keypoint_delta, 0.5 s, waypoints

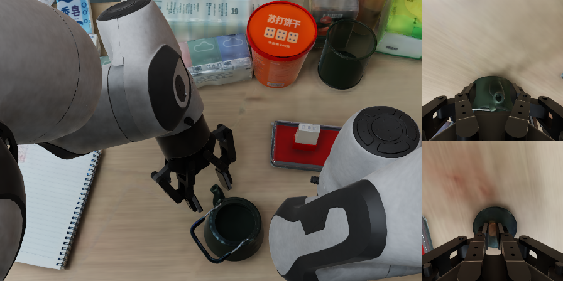R 182 871 276, 0 100 0, -19 0 -98, 12. L -2 847 324, 31 87 -39, 77 0 63, 50. Camera 898, 0 90 44, 100 0 0

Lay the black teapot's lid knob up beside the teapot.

R500502500507501530495501467 L499501499501499501502499500
